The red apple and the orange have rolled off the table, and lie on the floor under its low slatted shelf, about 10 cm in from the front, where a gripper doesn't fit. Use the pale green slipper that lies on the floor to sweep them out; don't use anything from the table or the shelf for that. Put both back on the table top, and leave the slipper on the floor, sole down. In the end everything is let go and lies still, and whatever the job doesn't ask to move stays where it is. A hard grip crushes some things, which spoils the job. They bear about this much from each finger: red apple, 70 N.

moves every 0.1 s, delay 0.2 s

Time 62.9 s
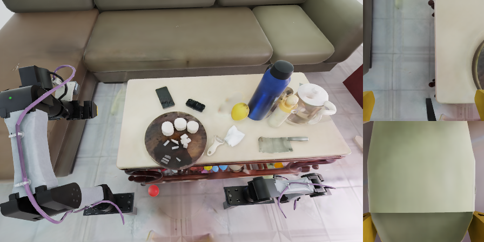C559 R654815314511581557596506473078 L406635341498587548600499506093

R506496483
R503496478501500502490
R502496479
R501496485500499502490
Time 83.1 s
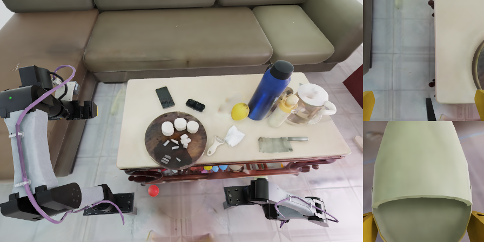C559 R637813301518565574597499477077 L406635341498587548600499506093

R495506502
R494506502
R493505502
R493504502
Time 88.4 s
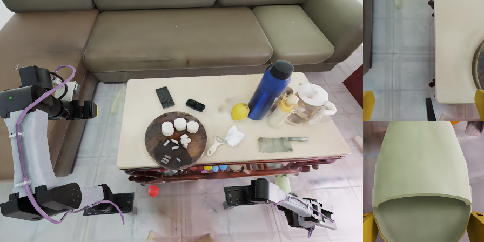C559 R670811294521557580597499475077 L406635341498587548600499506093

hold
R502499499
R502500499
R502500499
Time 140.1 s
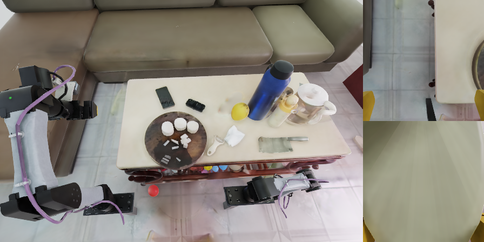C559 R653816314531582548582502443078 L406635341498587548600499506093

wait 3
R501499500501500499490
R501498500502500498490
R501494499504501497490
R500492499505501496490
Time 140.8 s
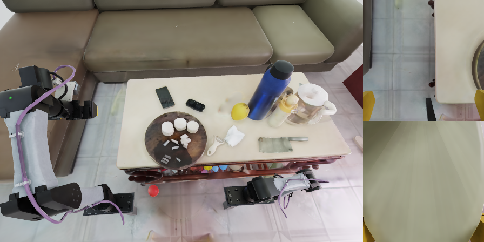C559 R654816314532582548582501443078 L406635341498587548600499506093

R503491498504504498490
R508491499503506499490
R513493501502507500490
R517494502501508499490
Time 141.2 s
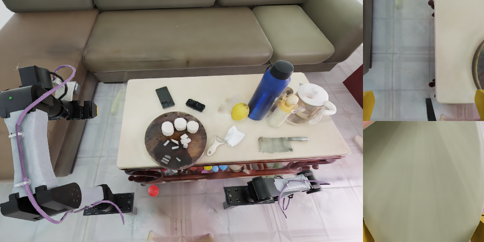C559 R655814313536579549581500441078 L406635341498587548600499506093

R514497501500507500490
R508500499499507501490
R505501499498505501490
R504501499497503501490
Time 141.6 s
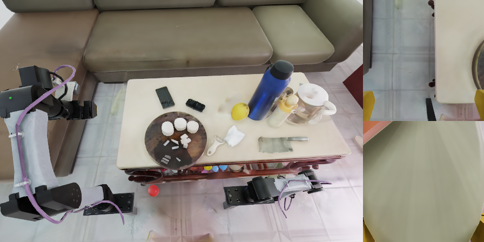C559 R658812313538578549577502436078 L406635341498587548600499506093

R502501500496502502490
R501502500495501503490
R500503499494501504490
R497504498494501505490
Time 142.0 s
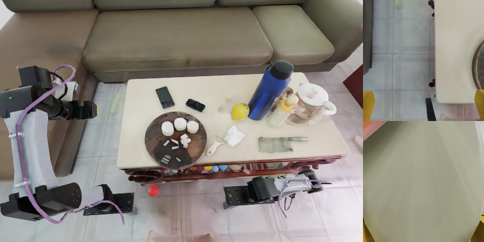C559 R659812313539579548575502434078 L406635341498587548600499506093

R495505497493501506490
R494506496492501506490
R494506495492501506490
R493507494492501506490
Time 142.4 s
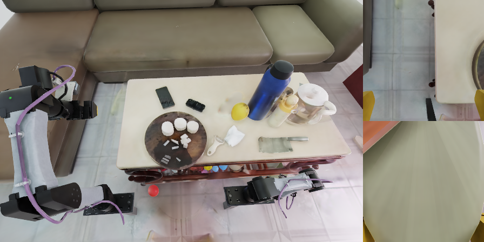C559 R660811314538580547576502435078 L406635341498587548600499506093

R456509492484479504490
R419511489475457502490
R422498491475453500490
R442486495479457498490
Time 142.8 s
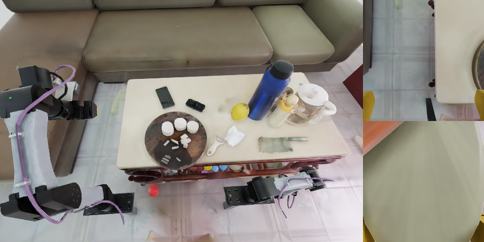C559 R657811313534583544581498441078 L406635341498587548600499506093

R472492498493472503490
R492504501503486509490
R491512501504493511490
R478513498503496513490
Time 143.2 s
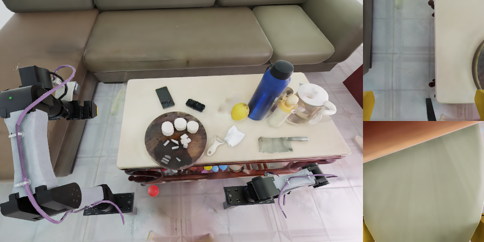C559 R641807311519589541596491474078 L406635341498587548600499506093

R466512499501496513490
R463511500500496513490
R467510500500497512490
R468510500500497511490
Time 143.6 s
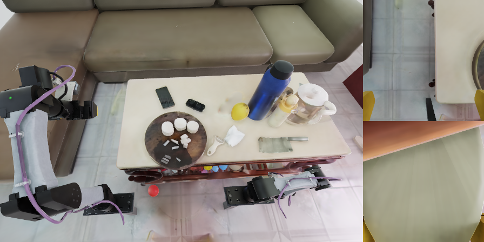C559 R646808312518588544597492476078 L406635341498587548600499506093

R471510499499498510490
R476509499499498508490
R481508498499499506490
R486505499499500504490
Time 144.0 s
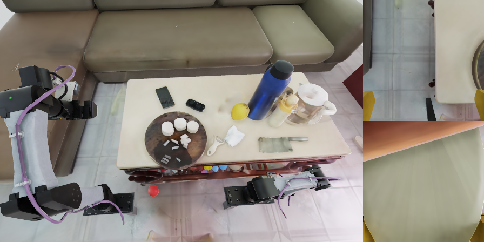C559 R643808312514588545597496478078 L406635341498587548600499506093

R493503500
R499500500
hold
hold
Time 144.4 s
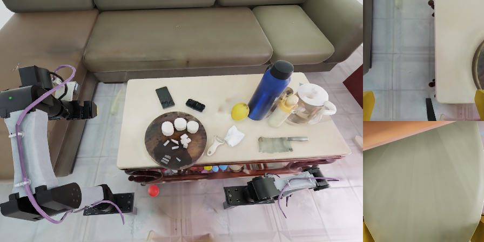C559 R638810311509589544598501478078 L406635341498587548600499506093

R502499501501501499490
R503499501
R508498501504503498490
R512498501507505497490
R522496501510509495490
R532495501512513492490
R545493500512517489490
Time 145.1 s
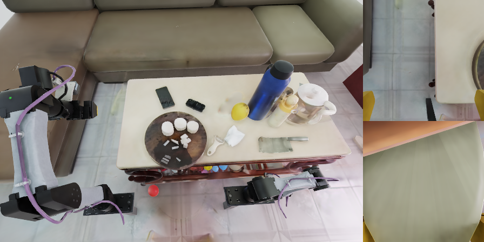C559 R637810312508588546597503478078 L406635341498587548600499506093

R558491502511520486490
R560490502508522486490
R558490501505523488490
R549490499503522490490
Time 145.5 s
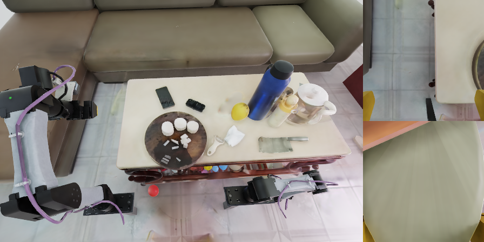C559 R643811312516584551594502466078 L406635341498587548600499506093

R544492498501521492490
R536493497499518493490
R532493496498515493490
R528492494496512493490
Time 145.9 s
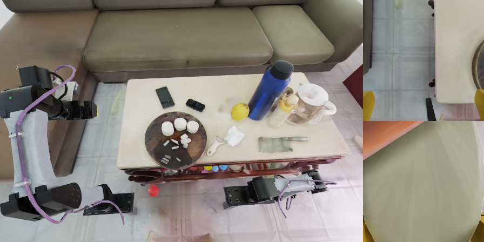C559 R653809313530581550585500448078 L406635341498587548600499506093

R527490493495510492490
R527488494494508491490
R529485496494506490490
R529483497493505490490
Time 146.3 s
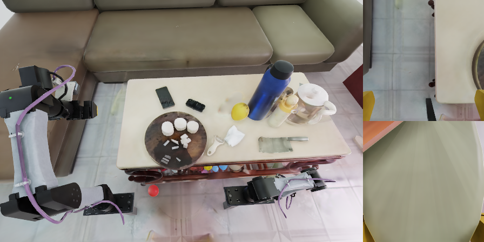C559 R654810312532583545581500441078 L406635341498587548600499506093

R531481498493504490490
R535478499493503490490
R539475499492503490490
R538474499491503491490
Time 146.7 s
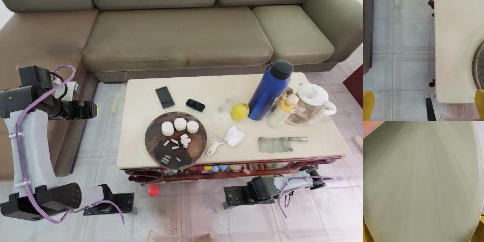C559 R652811311531586540580498441078 L406635341498587548600499506093

R535474499491503493490
R533474499491503493490
R534473497492504492490
R534473496493504491490
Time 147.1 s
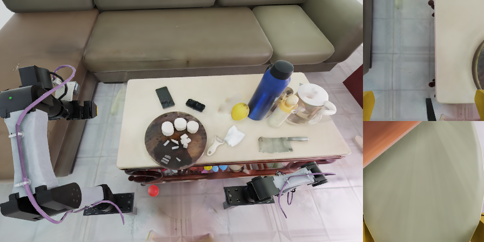C559 R654808312533588535581493442078 L406635341498587548600499506093

R535474496494504491490
R534477497496504490490
R534480497496504490490
R533481497497504490490
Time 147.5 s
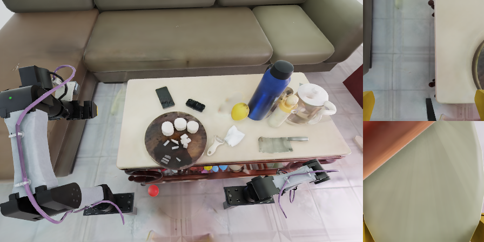C559 R655805312532590530581491442078 L406635341498587548600499506093

R534481498497503490490
R534481498497503490490
R534481498497503490490
R531483498498503491490
R523488498498503493490
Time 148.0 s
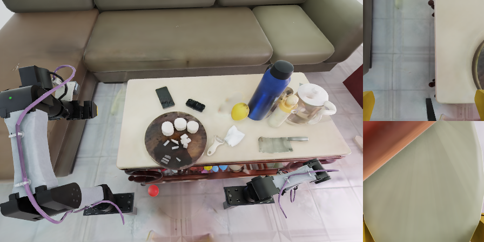C559 R655804312532590530581490442078 L406635341498587548600499506093

R513494498499503496490
R510495499500502496490
R510495499500502497490
R508496500501502497490
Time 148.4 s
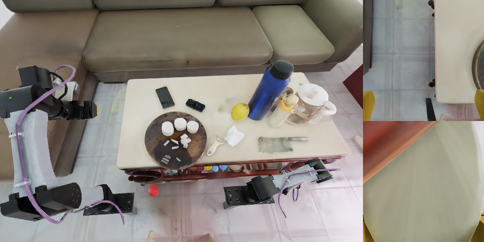C559 R660802312536589527580486442078 L406635341498587548600499506093

R507497501501501497490
R506497501501501497490
R506497501
R506497501
R505497501
R505497501
R505498501
R505498501
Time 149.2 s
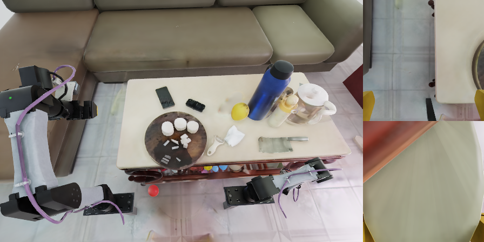C559 R661801312537589527580484441078 L406635341498587548600499506093

R505498501
R504498501
R504498501
R504498501
R504498501
R504498501
R504498501
R504499501
R504498501
R504499501
R504499501
R504499500
R504498500500498499490
R504498498500496499490
R505498496500493500490
R505498494500491500490
R505498493499489500490
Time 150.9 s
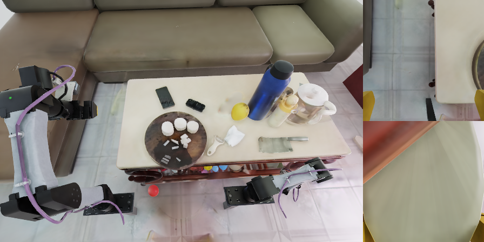C559 R661801312538589527579484441078 L406635341498587548600499506093

R505498493499488501490
R504498493498488502490
R503498494499487504490
R502498494498487505490
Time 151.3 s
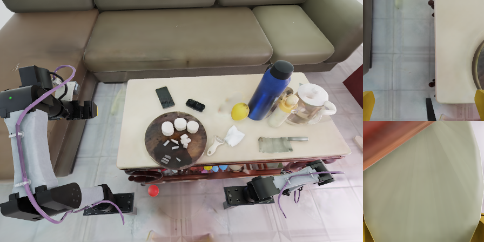C559 R662801310538588529583482447078 L406635341498587548600499506093

R501497495498487506490
R500497495498487506490
R499497496499486506490
R498498496499486507490
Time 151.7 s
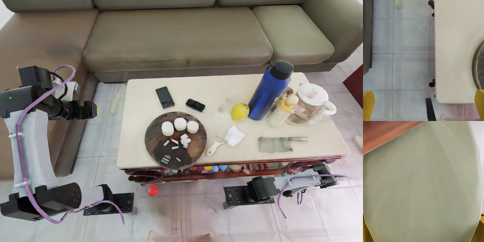C559 R665800308536588530587479455078 L406635341498587548600499506093

R497498497499486507490
R496498498499486508490
R494498499500488508490
R492499500501489509490
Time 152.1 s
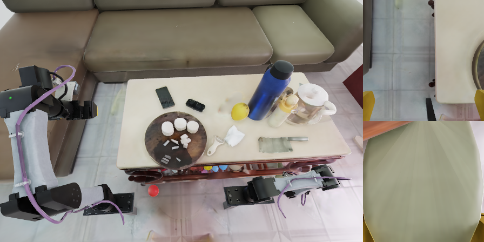C559 R668799306534589531591477464078 L406635341498587548600499506093

R489499502502491509490
R488500503502493509490
R487500504503494509490
R486500504503495509490
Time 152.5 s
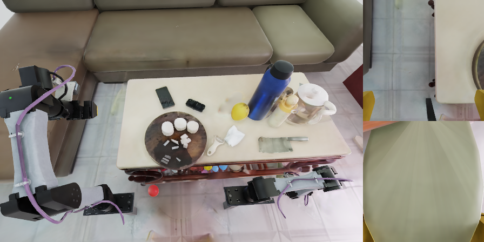C559 R669799305533589531592476470078 L406635341498587548600499506093

R486500504503495509490
R485501504503495509490
R485502504503496509490
R485503505503497508490
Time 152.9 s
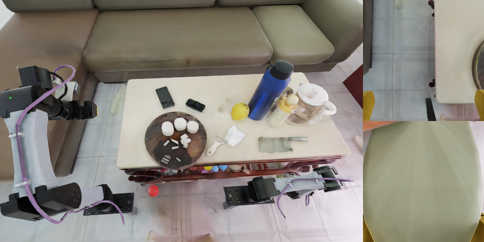C559 R670799305532590531593477471077 L406635341498587548600499506093

R484504505502497507490
R485504505502498506490
R485505504501498506490
R485505504501498505490
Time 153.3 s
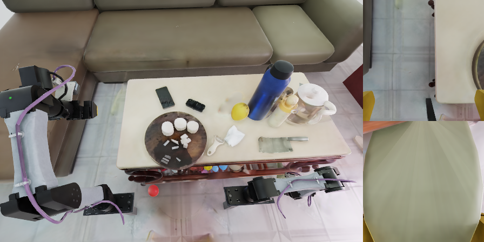C559 R670798305529590533594480472077 L406635341498587548600499506093

R486506503501498505490
R487506501500499504490
R488505501500499504490
R489505500500499503490
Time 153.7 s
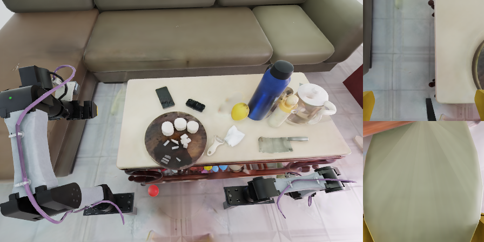C559 R669798305528590534594481472077 L406635341498587548600499506093

R490505499499499503490
R491505499
R492505498
R492505498
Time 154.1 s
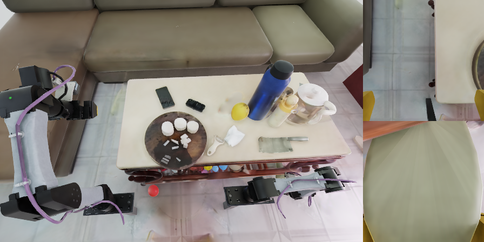C559 R669798306526590535595483473077 L406635341498587548600499506093

R493505498
R493504498
R493504498
R494504498
R494504498
R495504498
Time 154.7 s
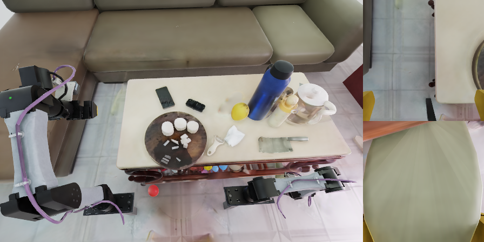C559 R668798306526590535595483474077 L406635341498587548600499506093

R496504497
R497503497
R497503497
R497503497
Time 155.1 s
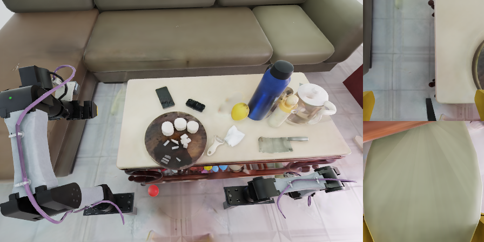C559 R668798306525590535595484474077 L406635341498587548600499506093

R497503497
R498503498
R498502498
R498502499
R498502499
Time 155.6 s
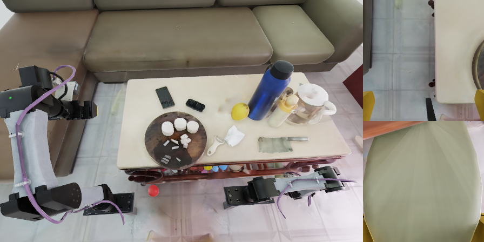C559 R667798306525590534595484474077 L406635341498587548600499506093

R498502499
R498502500
R498502500
R498502500
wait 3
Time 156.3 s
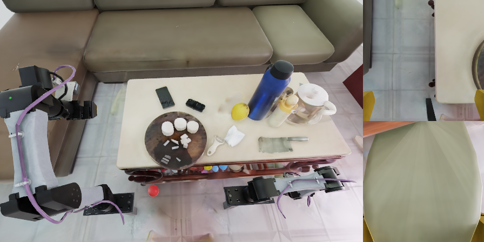C559 R667798306525591534595484474077 L406635341498587548600499506093

hold
R501500500501500500490
R500501500503500500490
R498503501506499499490
R497504502510498499490
R498505504515497498490
R503504505519497495490
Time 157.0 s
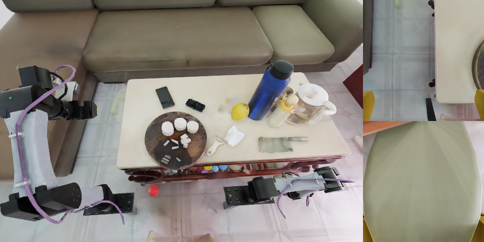C559 R664800306523591535596486474077 L406635341498587548600499506093

R507503509522497493490
R508501514524498491490
R509499517525499491490
R509497518525501491490
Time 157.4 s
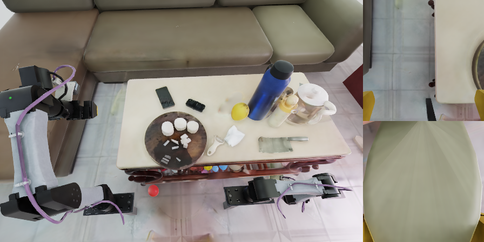C559 R660805305520586548595493471077 L406635341498587548600499506093

R511498516523506492490
R512499514522509493490
R515498514518511493490
R517495514516511493490
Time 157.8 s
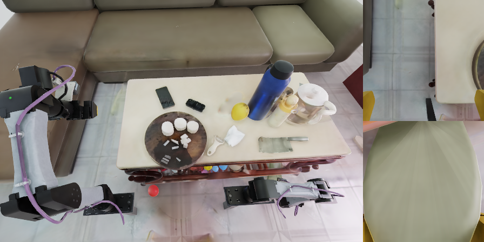C559 R657809309523575562594498467077 L406635341498587548600499506093

R521490516514511493490
R525487517513510492490
R526484518512510491490
R526484516510510491490
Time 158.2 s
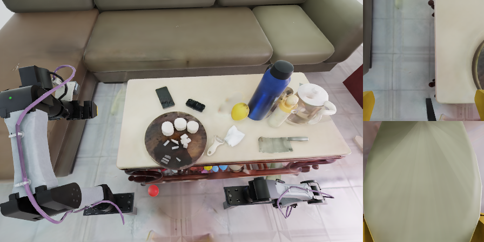C559 R656813311531569565589503455077 L406635341498587548600499506093

R526484511508510491490
R528486506505511491490
R529486503503510491490
R529486501502509490490
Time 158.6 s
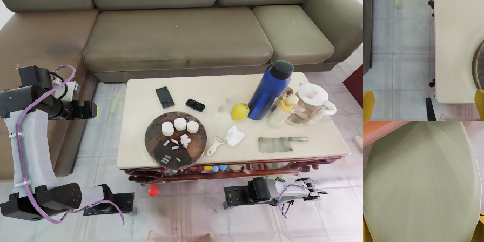C559 R657813315537565567584507447077 L406635341498587548600499506093

R527486501502506491490
R524486501501505491490
R523487501500504491490
R523487500499503491490
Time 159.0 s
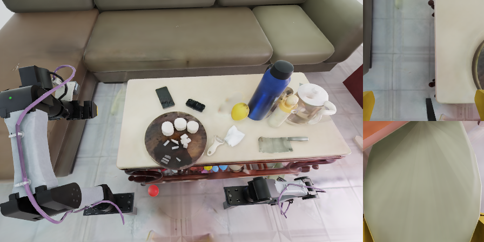C559 R659813316541564565581507441077 L406635341498587548600499506093

R522487499499503492490
R521487499498503493490
R520487499498502494490
R518488499497502495490
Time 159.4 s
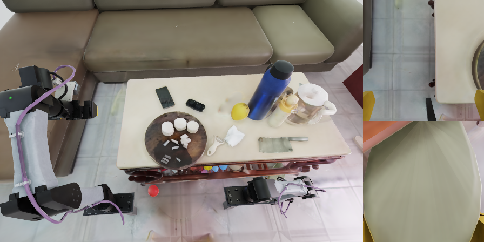C559 R660813316542564564580507440077 L406635341498587548600499506093

R517488499497501496490
R518488499496501497490
R519487499495501498490
R518487499494501498490
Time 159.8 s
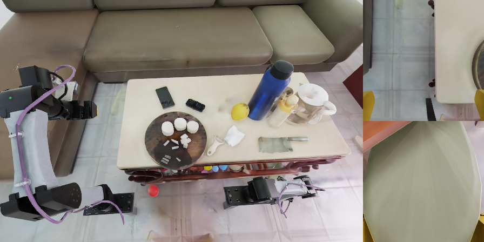C559 R660813316543565563580505440077 L406635341498587548600499506093

R518489498494500499490
R517490497494500500490
R515491497494500501490
R514492497494500501490
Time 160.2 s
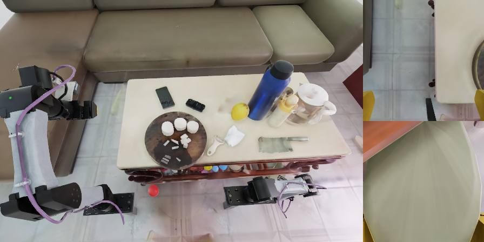C559 R661812316543567561580504440077 L406635341498587548600499506093

R513493497495500500490
R512494497495501500490
R512494497496501500490
R511494497496501500490
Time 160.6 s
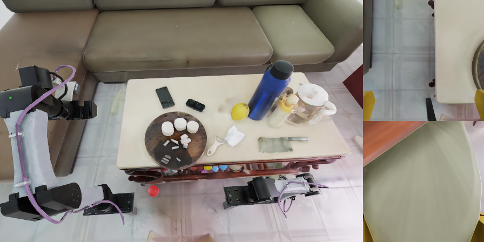C559 R662811316542569559580504440077 L406635341498587548600499506093

R511494498
R507496498
R504498499
R502499499
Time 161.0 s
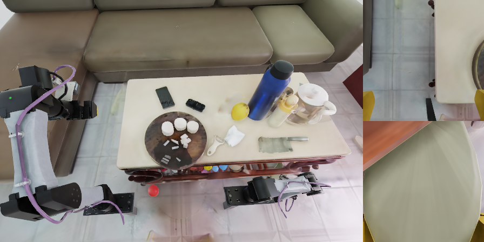C559 R663810316541571557580503440077 L406635341498587548600499506093

R502499499
R502499499
R502499500
R502499500
R502499500
R502499500
R502499500
R502499501
R502498501
R501499501502500498490
R502499500503500498490
R501499501505500496490
R501499502507500494490
R500499501509500492490
R498500501511501490490
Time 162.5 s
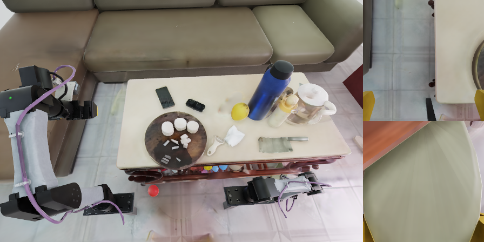C559 R663810316541572557580502440077 L406635341498587548600499506093

R495500500511502490490
R494499500510503491490
R494498500508504492490
R495497500507505493490
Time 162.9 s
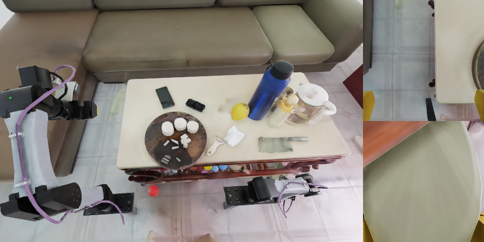C559 R663811316545566560579502438077 L406635341498587548600499506093

R496497500505505494490
R496497500504505495490
R497498499503504495490
R497498499502503495490
